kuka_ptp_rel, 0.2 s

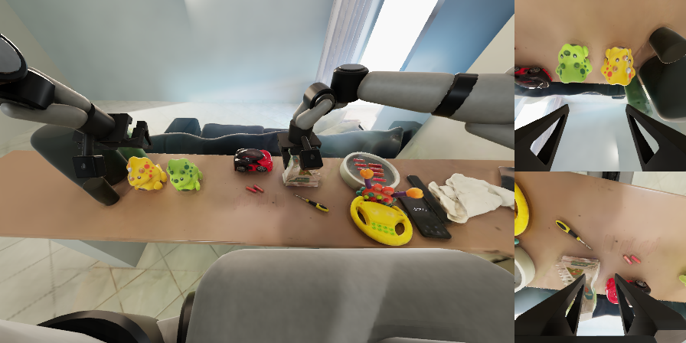R joints -72 44 -64 -106 -12 -45 -85, 411 -49 154, -5 0 -100, -12 99 1, 45. L joints -93 91 -81 -105 -75 -54 -10, 408 387 228, 46 2 -89, -3 100 1, 90. Torso joints 709. Base. Camera 64 61 491, 69 -1 -73, 0 -100 0

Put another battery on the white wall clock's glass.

R: PTP_REL {A1 -1.17, A2 -7.04, A3 -2.75, A4 5.87, A5 -3.64, A6 -6.43, A7 2.68}
R: GRIP(47.2)
L: GRIP(90.0)
